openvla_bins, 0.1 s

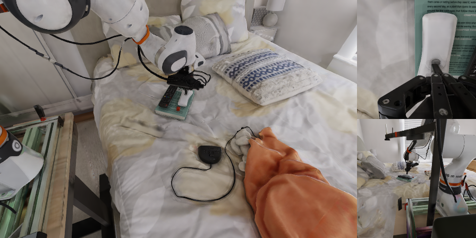R 43 -147 880, 7 49 87, -96 -20 19, 0. Camera 590, -1 -71 -71

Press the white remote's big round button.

128 127 127 128 128 128 1
